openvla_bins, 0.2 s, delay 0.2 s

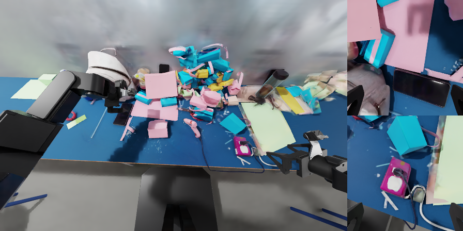R 409 136 415, -19 -11 98, 96 -24 16, 99. L -234 -73 535, 23 17 96, 0 98 -17, 99. Base. Camera 602, 0 -50 -87

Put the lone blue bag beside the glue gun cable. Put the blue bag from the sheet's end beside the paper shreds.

128 128 128 128 128 128 253 128 128 128 128 128 128 252 136 128 128
